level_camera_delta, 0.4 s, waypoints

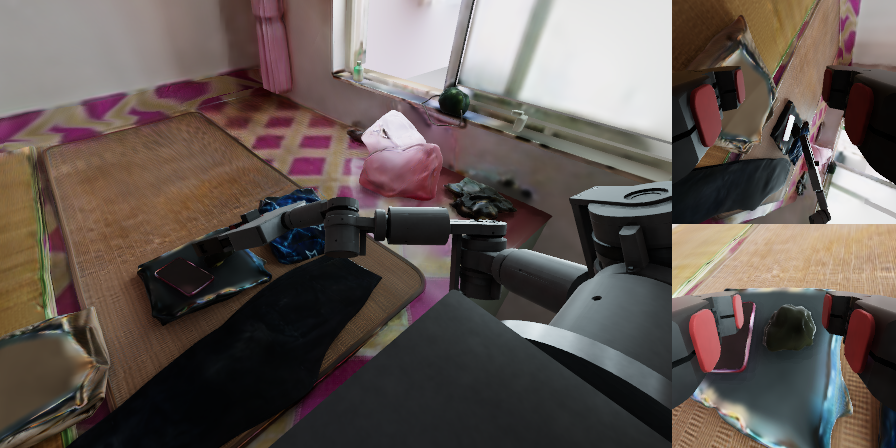R -330 611 667, -77 52 37, 54 21 82, 106. L -798 462 146, 3 50 86, 3 -87 50, 106. Base. Head -40 40. Camera 705, 0 64 77, 100 0 0

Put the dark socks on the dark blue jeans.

R546436479501500501499 L500500500500500500500
